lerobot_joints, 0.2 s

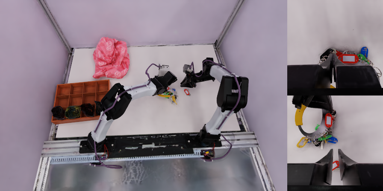R joints -7 106 69 -48 -58 -83, 349 -220 79, 14 84 -53, 98 -18 -1, 15. L joints -55 125 93 -21 -30 -35, 360 -86 54, 71 -13 -69, -17 -98 1, 2. Camera -177 47 947, 47 -2 -89, -5 -100 0
{"right_j1.pos": -6.8, "right_j2.pos": 105.5, "right_j3.pos": 69.0, "right_j4.pos": -48.4, "right_j5.pos": -57.5, "right_j6.pos": -83.3, "right_grip.pos": 17, "left_j1.pos": -54.6, "left_j2.pos": 124.5, "left_j3.pos": 92.7, "left_j4.pos": -20.9, "left_j5.pos": -30.4, "left_j6.pos": -34.6, "left_grip.pos": 2}

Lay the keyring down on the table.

{"right_j1.pos": -6.8, "right_j2.pos": 105.5, "right_j3.pos": 69.0, "right_j4.pos": -48.4, "right_j5.pos": -57.5, "right_j6.pos": -83.3, "right_grip.pos": 17, "left_j1.pos": -54.7, "left_j2.pos": 126.2, "left_j3.pos": 94.2, "left_j4.pos": -23.7, "left_j5.pos": -30.2, "left_j6.pos": -34.8, "left_grip.pos": 0}
